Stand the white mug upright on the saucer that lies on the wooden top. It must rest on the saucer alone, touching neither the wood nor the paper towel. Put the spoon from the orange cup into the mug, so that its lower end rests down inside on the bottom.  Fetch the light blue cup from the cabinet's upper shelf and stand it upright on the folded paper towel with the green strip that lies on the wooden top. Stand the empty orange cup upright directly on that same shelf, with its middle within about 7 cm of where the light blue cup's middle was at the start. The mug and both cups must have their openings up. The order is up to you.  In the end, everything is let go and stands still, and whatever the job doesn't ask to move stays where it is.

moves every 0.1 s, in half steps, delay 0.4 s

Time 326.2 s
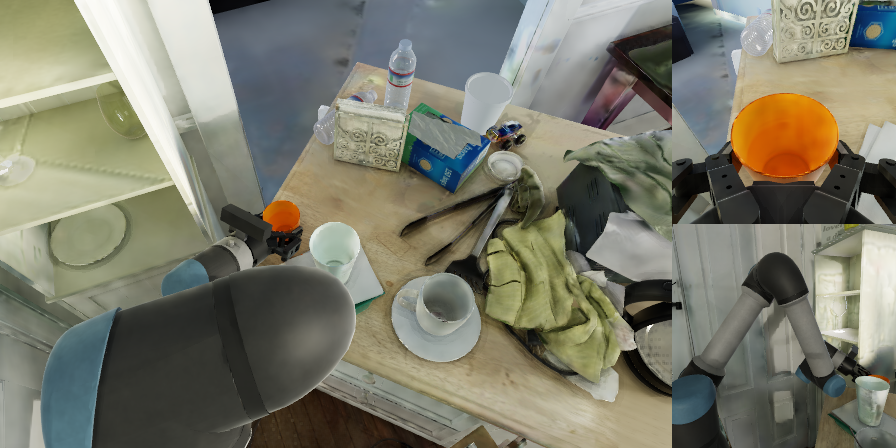C559 R472692368541551575588500452068

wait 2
R500486500
R500470500
R496430498
R492398494
R471370485500496500490
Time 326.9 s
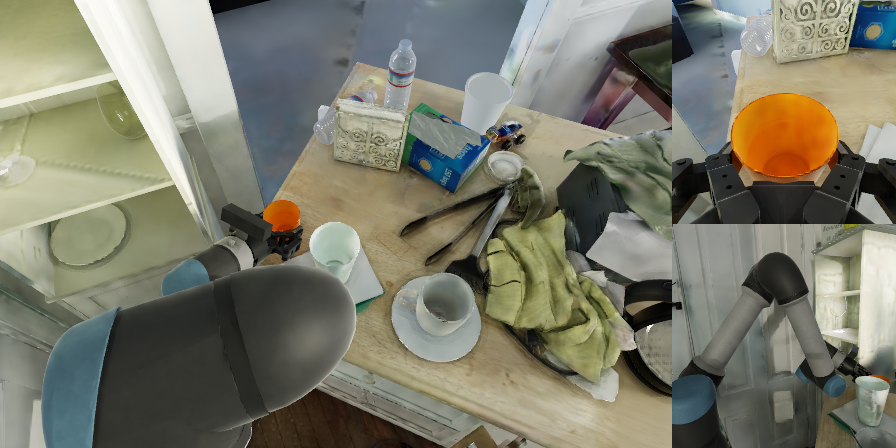C559 R473692368541552575588500452068

R453362478500492500490
R431362468500488500490
R423364465502486502490
R417368461502486502490
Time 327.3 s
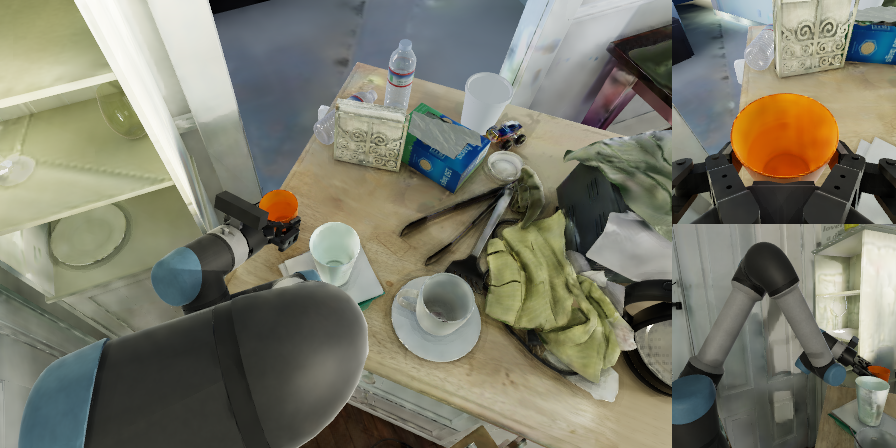C559 R471677367541552575588499452068

R417368461502486502490
R417368459502486500490
R417368459502484500490
R417368459502484500490
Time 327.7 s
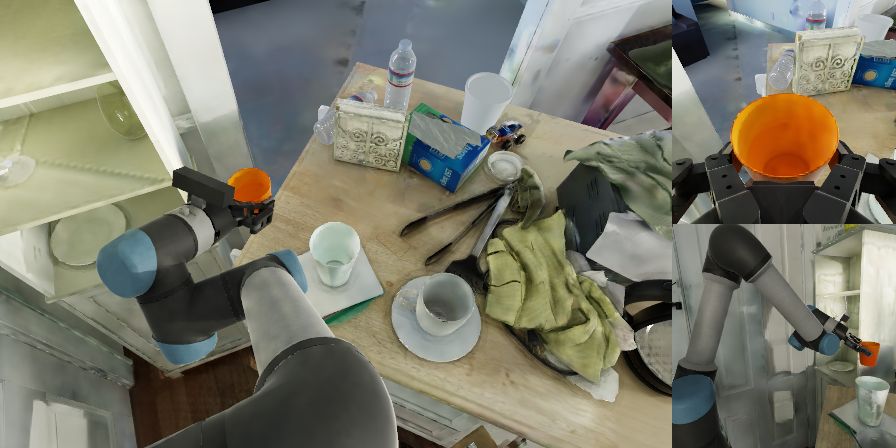C559 R456651360534552578592499461068

R417368461502484502490
R419368459502486502490
R419368459502486502490
R419370457502486502490
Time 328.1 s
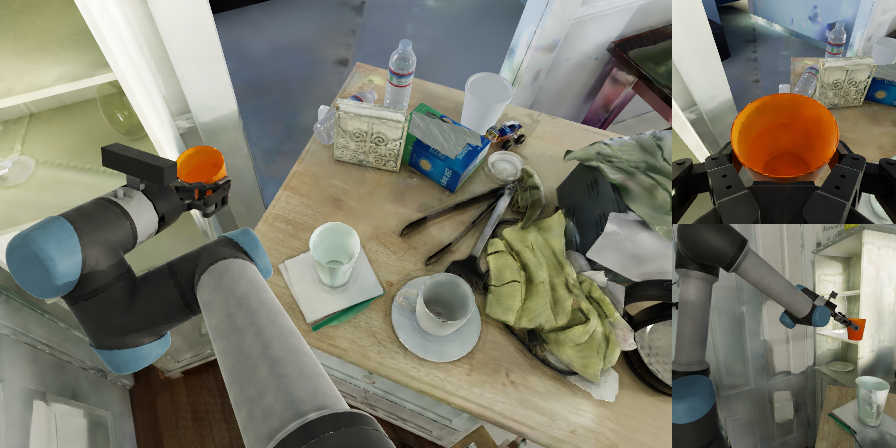C559 R443632354527552581595499469068

R419370459502486502490
R419370461502486502490
R419368465502486500490
R420384503502486500490
